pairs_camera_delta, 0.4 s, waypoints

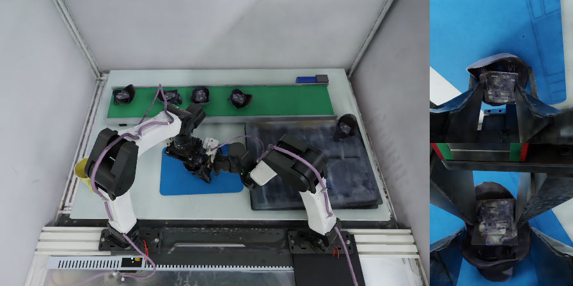R -60 76 1021, -92 -13 38, 31 -83 46, 76. L -76 57 994, -5 46 89, 36 -82 45, 39. Camera 950, -2 -50 -86

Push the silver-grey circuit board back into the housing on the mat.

R: position x=+2 y=+3 z=+2 rotation rx=-1.0 ry=+0.7 rz=-0.4 grip=-14 | L: position x=+7 y=+9 z=+4 rotation rx=-1.8 ry=+0.4 rz=-0.9 grip=-11
